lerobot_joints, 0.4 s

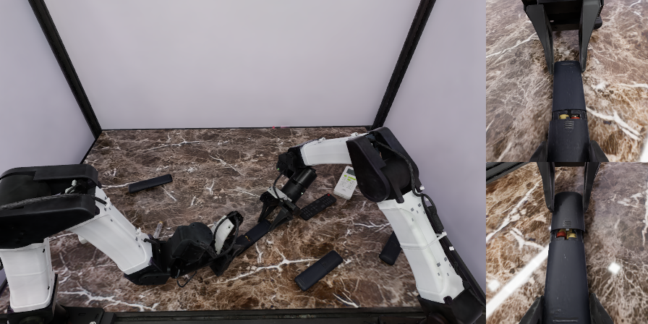R joints 35 142 103 -67 -54 -109, 274 -67 16, -57 61 -55, 74 67 -1, 37. L joints -69 111 34 46 -18 -9, 200 15 27, 57 -65 -49, -76 -65 -1, 35. Camera -174 -20 663, 73 3 -68, 4 -100 -1
{"right_j1.pos": 35.3, "right_j2.pos": 142.2, "right_j3.pos": 102.9, "right_j4.pos": -67.1, "right_j5.pos": -54.4, "right_j6.pos": -108.8, "right_grip.pos": 39, "left_j1.pos": -69.1, "left_j2.pos": 110.9, "left_j3.pos": 34.0, "left_j4.pos": 45.9, "left_j5.pos": -18.1, "left_j6.pos": -9.1, "left_grip.pos": 37}

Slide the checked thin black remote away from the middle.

{"right_j1.pos": 35.3, "right_j2.pos": 142.2, "right_j3.pos": 102.9, "right_j4.pos": -67.0, "right_j5.pos": -54.3, "right_j6.pos": -108.8, "right_grip.pos": 0, "left_j1.pos": -69.3, "left_j2.pos": 114.2, "left_j3.pos": 33.9, "left_j4.pos": 49.8, "left_j5.pos": -18.4, "left_j6.pos": -9.2, "left_grip.pos": 27}
